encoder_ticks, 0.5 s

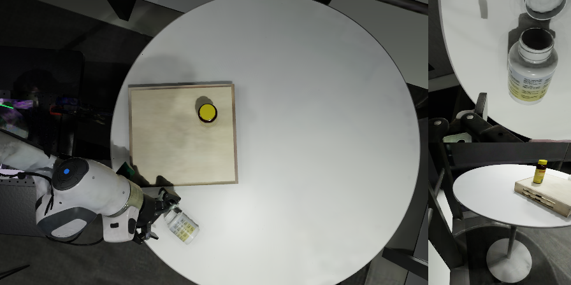R joints 19 16 -47 -139 -55 184 71, 555 -230 95, 44 -36 -82, 60 80 -3, 88. Camera 666 -72 996, -1 7 -100, 100 7 0
2266,2233,1515,464,1420,4137,2855,88

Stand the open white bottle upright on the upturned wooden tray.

2313,2243,1462,448,1403,4181,2879,88
